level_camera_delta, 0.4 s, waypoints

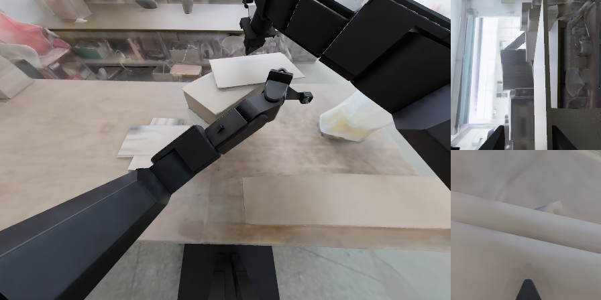R 82 216 544, -21 87 43, 91 1 42, 0. L 189 242 436, 40 0 92, 0 100 0, 30. Base. Camera 526, 0 86 50, 100 0 0

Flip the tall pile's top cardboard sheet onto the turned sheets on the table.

R502500501501500499500 L500500500500500500498
